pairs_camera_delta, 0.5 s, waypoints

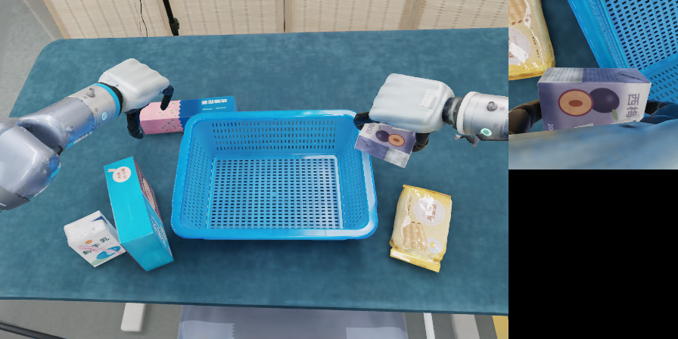R 230 -58 682, 1 50 87, -88 -40 24, 83, tips -11 81 132, -20 150 140, -24 80 87, -36 83 68, -53 81 63. L -190 -91 732, 7 54 84, 48 -76 44, 66, tips 4 83 129, 19 138 143, 23 75 89, 35 81 71, 51 82 61. Camera 712, -7 -54 -84

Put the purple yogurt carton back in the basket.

R: position x=-109 y=+45 z=-7 rotation rx=-0.3 ry=-5.9 rz=-12.9 grip=-44 thumb thumb_x=+0 thumb_y=+0 thumb_z=+0 index index_x=+0 index_y=+0 index_z=+0 | L: position x=+19 y=-40 z=+89 rotation rx=-4.5 ry=-5.6 rz=-20.1 grip=+9 thumb thumb_x=+0 thumb_y=-1 thumb_z=+0 index index_x=+0 index_y=+1 index_z=+0
